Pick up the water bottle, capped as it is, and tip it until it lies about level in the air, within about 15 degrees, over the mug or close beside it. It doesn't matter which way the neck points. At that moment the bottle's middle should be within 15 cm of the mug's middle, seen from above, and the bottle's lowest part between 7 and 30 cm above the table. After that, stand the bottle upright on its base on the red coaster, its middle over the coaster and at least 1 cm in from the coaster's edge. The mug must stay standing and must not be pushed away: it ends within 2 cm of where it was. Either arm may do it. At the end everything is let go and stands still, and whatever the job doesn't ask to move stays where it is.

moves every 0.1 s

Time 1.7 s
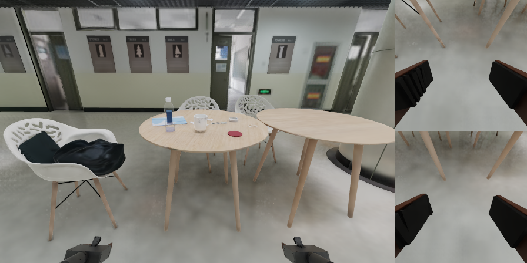C521 R615702380501566575600499500072e617657248 L382702380498566575600504499072e379657247 E500521

R499496504e499500504 B500500499
R496484516502499499500e497500514
R491468532504499498500e492499528
R487451545505499498500e488496542
R484433554506500497500e485492554
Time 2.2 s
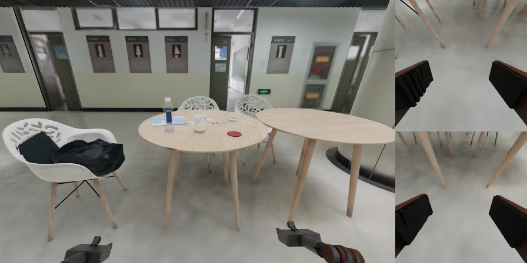C521 R611690391501564577600497501072e613657258 L382702380498566575600504499072e379657247 E500521

R484416560507501497500e481486564
R485400561509501497500e479479570
R489388557510503497500e478470572
R492378549510505497500e477461573
R496373538510506498500e477454569
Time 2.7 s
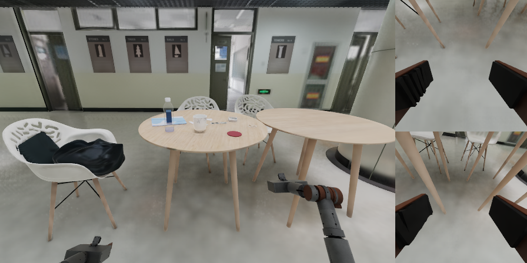C521 R604632422510552585599490494072e601641297 L382702380498566575600504499072e379657247 E500521

R500368527510507500500e478446565
R503371515510508501500e479442558
R505378504510509502500e482441549
R507391495509508503500e484443540
R508408489508507503500e488448530
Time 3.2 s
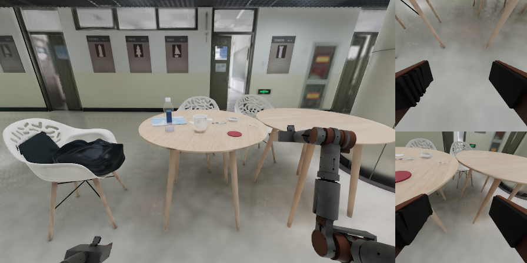C521 R606571425522539589597496478072e591613323 L382702380498566575600504499072e379657247 E500521

R507424487507506503500e491456523
R506444488505504503500e493466515
R504467492503503502500e496479509
R502487497e500493503
R501497500
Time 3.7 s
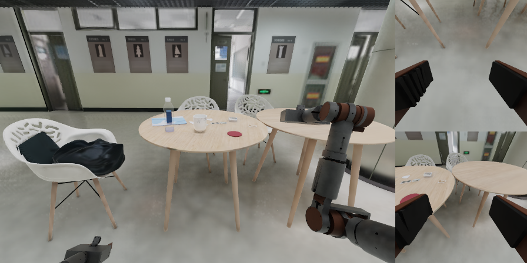C521 R608551420526534590596501472072e587599330 L382702380498566575600504499072e378657247 E500521

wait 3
B502504505
B504509511
B505513515
B506516519
B507517521
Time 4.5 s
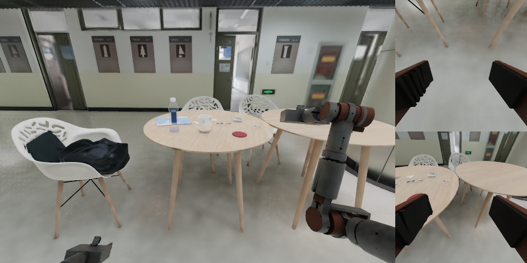C521 R607552425526534590596501472072e587600334 L381703384498566575600504499072e378657252 E500521

B507517521
B507517522
B507517522
B507517522
B507517522
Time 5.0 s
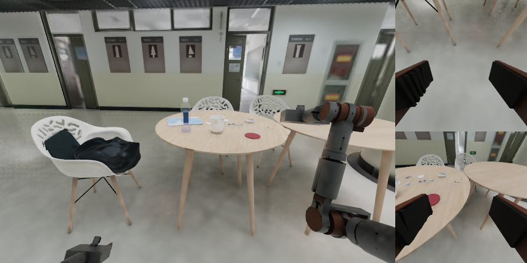C520 R607551426526534590596501472072e588599336 L382702384497566575600504500072e379656252 E500521

B507517522
B507517521
B507518522
B507518521
B507518522
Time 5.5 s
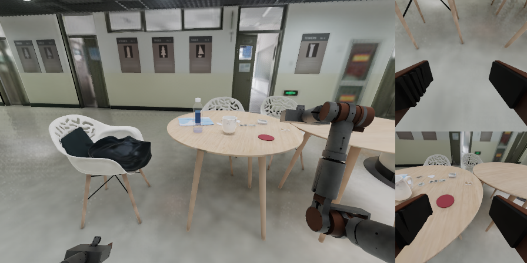C520 R608550426526534590596501472072e588598336 L382700384497566575600504500072e380655251 E500521

B507517522
B507517522
B507517522
B507517522
B508517522
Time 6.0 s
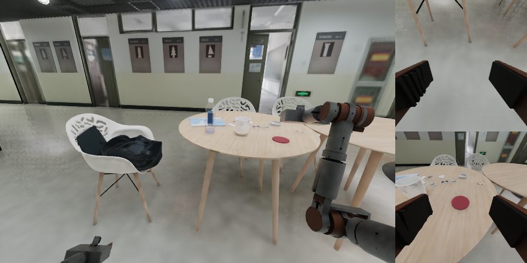C520 R610549426526534590596501472072e590598335 L384700384498566575600504500072e382655251 E500521

B508517522
B508517521
B507517521
B507517522
B507517522
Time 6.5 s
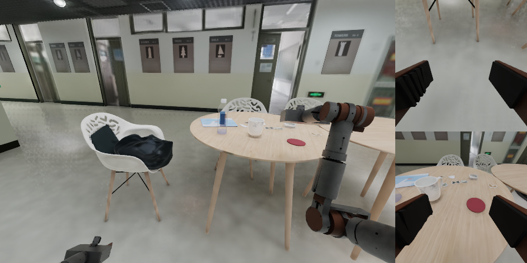C521 R609552426525534590596501473072e590600335 L383703383497566575600504500072e381657250 E500521

B507517522
B507517522
B507517522
B507517522
B507517522
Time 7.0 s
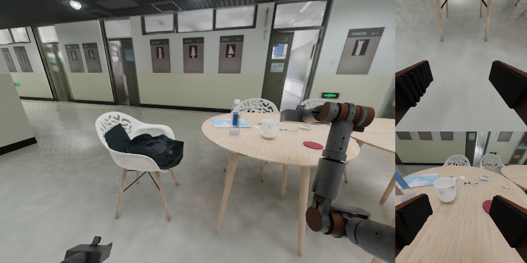C521 R610550428526534590596501473072e590598337 L384700385497566575600504500072e382655253 E500521

B508517522
B508517521
B508517521
B507517521
B507517522
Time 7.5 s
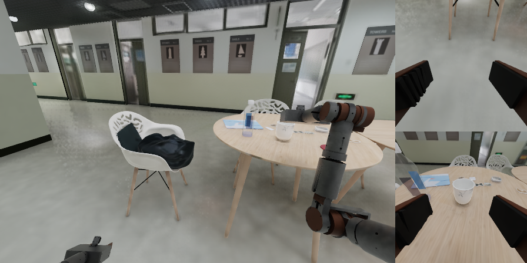C522 R609553424526534590596501472072e589601334 L383704382498566575600504500072e380658250 E500521

B507517522
B507517522
B507517522
B508517522
B508517522
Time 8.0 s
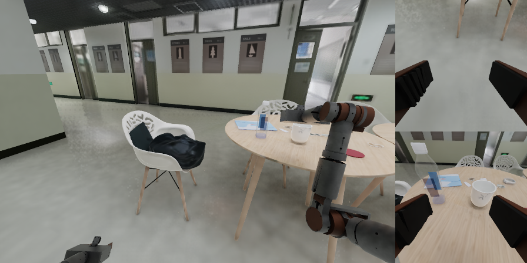C521 R610554425526534590596501472072e590602334 L384705383498566575600504500072e381660250 E500521

B508517521
B507517521
B507517521
B507517522
B505513516
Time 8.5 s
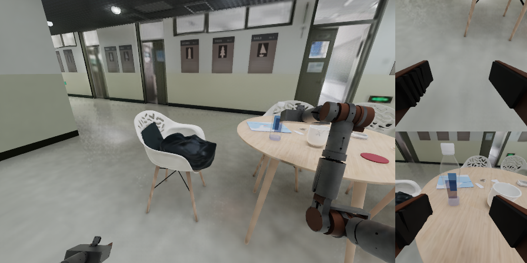C520 R609551424525534590596501473072e590599334 L383701382497566575600504500072e381656249 E500521

B504508511
B502504506
hold
hold
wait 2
R504506513e503502500
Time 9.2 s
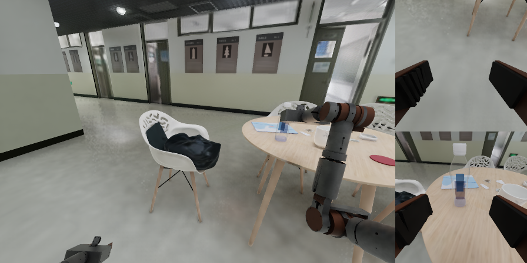C521 R606550421526534590596501472072e587598330 L380700380498566575600504499072e377655247 E500521

R511521542e509504500
R515537560e513506500
R513535547e511505500
R506518519e505503500
R501505503
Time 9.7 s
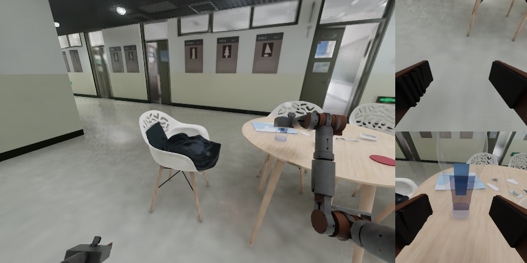C521 R611562440526535590596500472072e591600330 L380700380498566575600504499072e377655247 E500521

hold
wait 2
R501499505
R503499510
R503499512
R504499512
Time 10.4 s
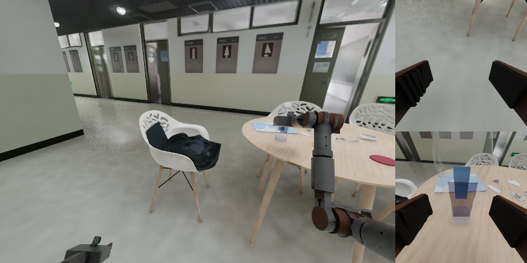C521 R612562445526535590596500472072e591598331 L380700380498566575600504499072e377655247 E500521

R503499512
R504500512
R504500512
R504499512
R503499512
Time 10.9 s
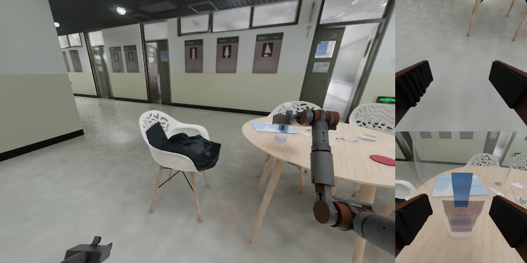C521 R614562451526535590596500472072e593594332 L380700380498566575600504499072e377655247 E500521

R503500511
R502500507
R502499506
R503499508
R503499507
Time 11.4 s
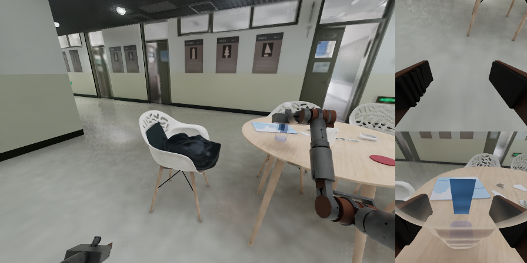C521 R615562456526535590596500472072e594590333 L380700380498566575600504499072e377655247 E500521

R501500503500499500468
R500500501500499500468
R500500500500500500479
R500500500500500500480
R500500500500500500480
hold
R500497500
R500494500
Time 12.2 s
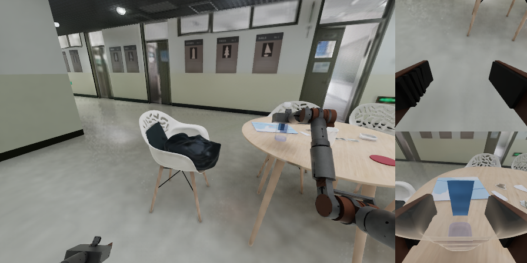C521 R615561456525535590596500473061e594589334 L380700380498566575600504499072e377655247 E500521

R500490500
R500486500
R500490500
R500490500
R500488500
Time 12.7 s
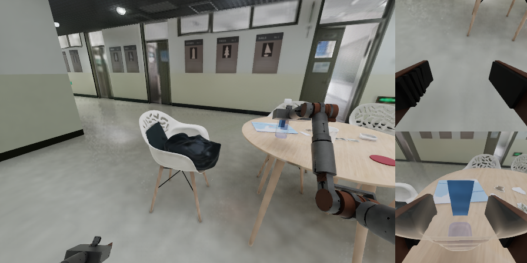C521 R616556456525535590596501473061e594585335 L380700380498566575600504499072e377655247 E500521

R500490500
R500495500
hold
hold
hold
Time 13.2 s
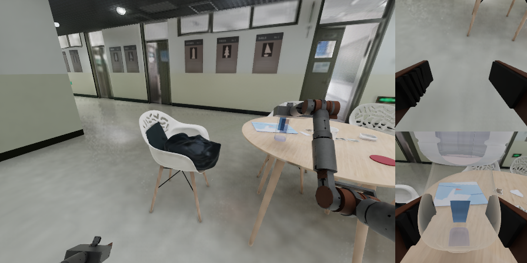C521 R616553456525534590596501473063e594583335 L380700380498566575600504499072e377655247 E500521

R500500500500500500514
R500500500500500500510
hold
hold
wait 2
R500505500
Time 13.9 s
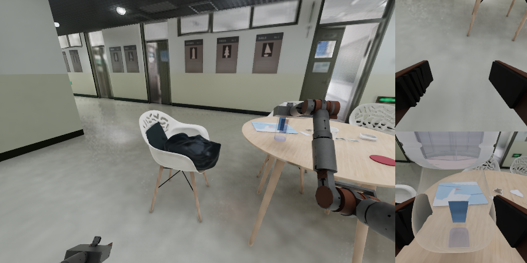C521 R616554456526534590596501473073e594584335 L380700380498566575600504499072e377655247 E500521

R500511500
R500514500
R500512500
R500508500
R500507500
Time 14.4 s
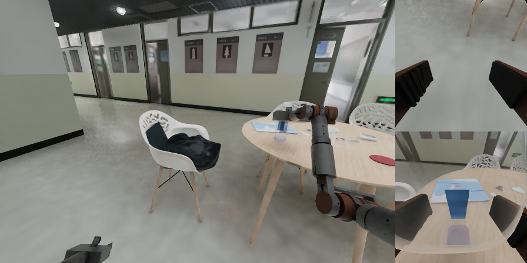C521 R616559456526534590596500472073e594588334 L380700380498566575600504499072e377655247 E500521

R500508500
R500508500
R500504500500500500467
R500501500500500500467
R500500500500500500479
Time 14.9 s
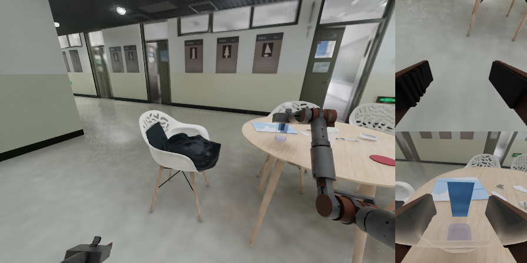C521 R616561456526534590596500472062e594589334 L380700380498566575600504499072e377655247 E500521

R500500500500500500479
R500500500500500500479
R500497500
R500494500
R500490500
R500486500
R500490500
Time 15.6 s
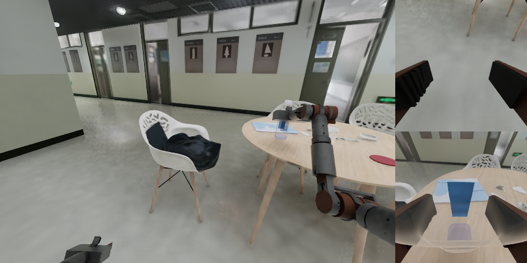C521 R616558456526535590596501472062e594587334 L380700380498566575600504499072e377655247 E500521

R500490500
R500487500
R500490500
R500496500
hold
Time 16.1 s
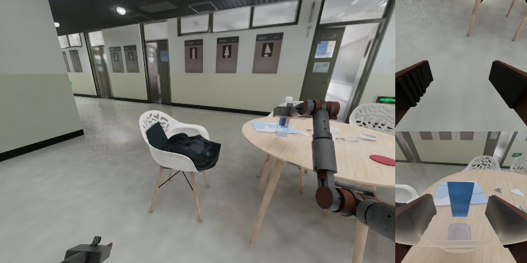C521 R616554456525535590596501473062e594583335 L380700380498566575600504499072e377655247 E500521

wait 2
R503500500500501503490e502499501
R512501498500502514490e508494502
R523500496500503527490e516489504
R529496493500503537490e523483505
R533487488501503545490e529479505
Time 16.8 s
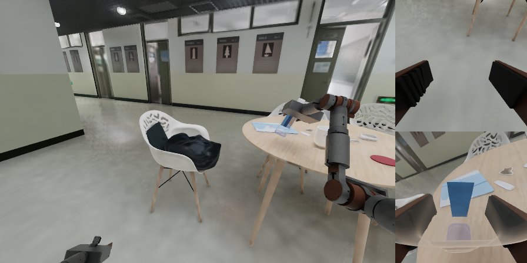C520 R627552460513543589589535470062e605576342 L385697383497566575600504500072e383652250 E500521

R534476484502503550490e533476504
R532465479503501551490e535475502
R530455474504499549490e535475500
R528451472504497544490e532477498
R524454472504496536490e527481497
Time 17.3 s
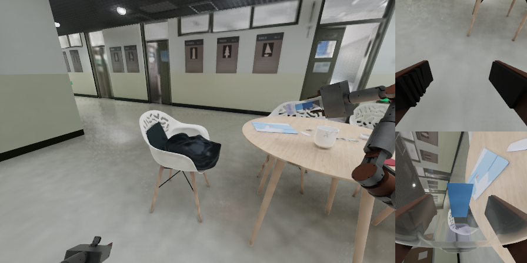C521 R639534441472532591519594473061e618566337 L380700380498566575600504499072e377655247 E500521

R520461475504497527490e520486497
R513476484503498515490e512492498
R505491494502499506490e504497499
R501498499
hold
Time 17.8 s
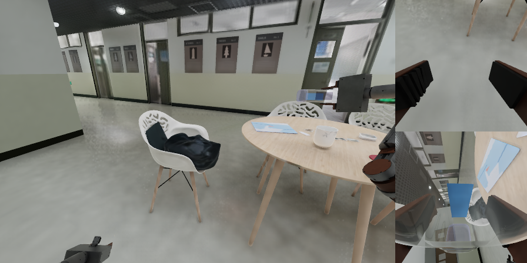C521 R643526435465522591501597477061e625563336 L380700380498566575600504499072e377655247 E500521

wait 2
R511504497499503494490e506501499
R541512489497509478490e520507495
R575519475494516458490e537514489
R597517459490521444490e550519482
R601509446485522437490e556519475
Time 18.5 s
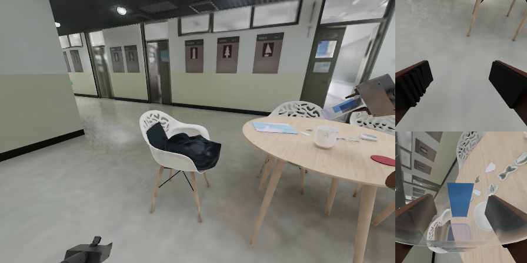C520 R681529428510542590555574460061e644565336 L385697383497566575600504500072e383652250 E500521

R591498439480520436490e557515470
R570489440479518442490e551510469
R547485451482514455490e540507472
R524490471488508474490e523502483
R509496489495503490490e509500493
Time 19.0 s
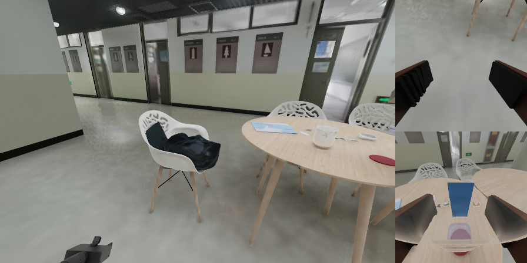C521 R704527398564535569573502431061e659574318 L380700380498566575600504499072e377655247 E500521

R502500498
hold
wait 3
R500518503499504500490e497512500
R500559507499513501490e492539498
R500587505499518500490e490559492
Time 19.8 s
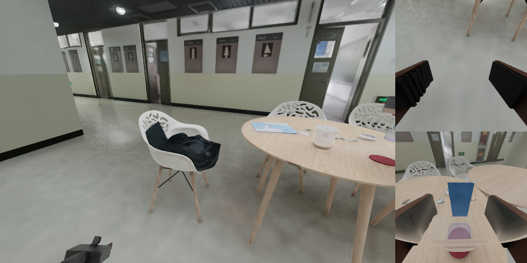C521 R705542399573535559562502422061e659581317 L380700380498566575600504499072e377655247 E500521

R499573501499513498490e492550489
R499533499499505499490e497523494
R500509499
R500500500
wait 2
R501504500
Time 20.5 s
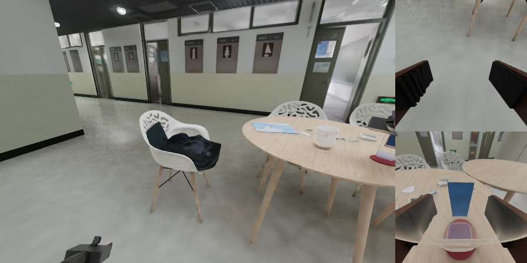C521 R704557399578535552556500417061e657593315 L380700380498566575600504499072e377655247 E500521

R502509500
R501510500
R500508500
R500505500
R500504500
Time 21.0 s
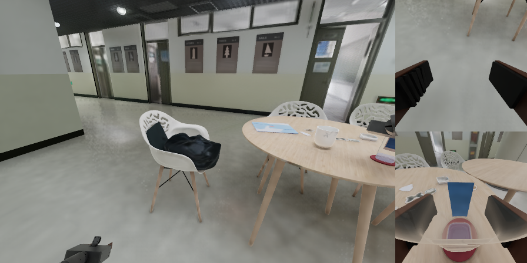C521 R705560399578534552556500417061e657596314 L380700380498566575600504499072e377655247 E500521

R500502500500500500514
R500500500500500500512
R500500500500500500505
hold
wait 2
R496497498
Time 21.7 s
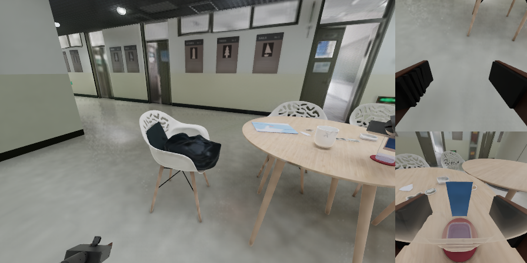C521 R705560399578534553556500417073e657596314 L380700380498566575600504499072e377655247 E500521

R492494495
R490492494
R490491494
R491492494
R491493494
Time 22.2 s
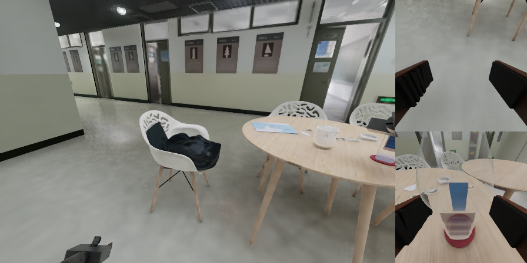C521 R700557395578535552556501417073e656594315 L380700380498566575600504499072e377655247 E500521

R491492494
R491491494
R491492494
R491492494
R490492494
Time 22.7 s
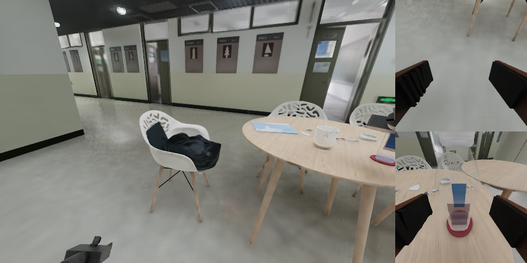C521 R695553392578535552556500417073e655593316 L380700380498566575600504499072e377655247 E500521

R490491494
R490492494
R491492494
R492492494
R495495497
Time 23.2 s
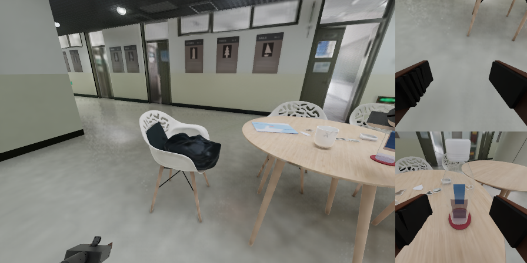C521 R691549389578535552556501417073e654590318 L380700380498566575600504499072e377655247 E500521

hold
hold
hold
hold
hold
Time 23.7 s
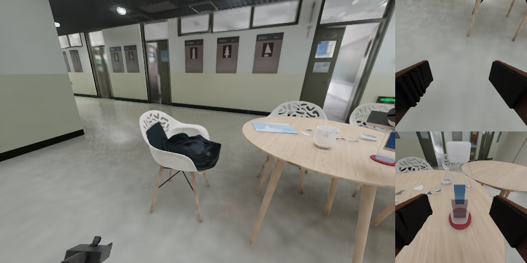C521 R690549389578535552556501417073e654590318 L380700380498566575600504499072e377655247 E500521

hold
hold
hold
hold
hold
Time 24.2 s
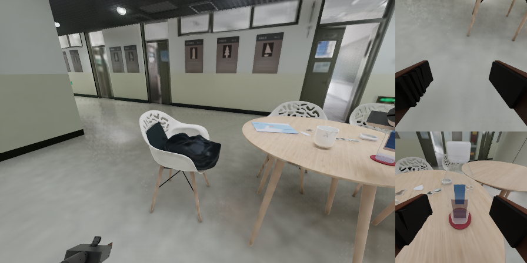C521 R690549389578535552556501417073e654590318 L380700380498566575600504499072e377655247 E500521

hold
hold
hold
hold
hold
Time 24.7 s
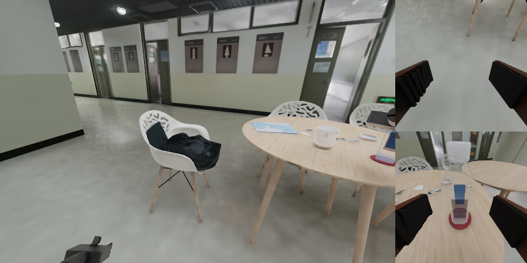C521 R690549389578535552556501417073e654590318 L380700380498566575600504499072e377655247 E500521

done
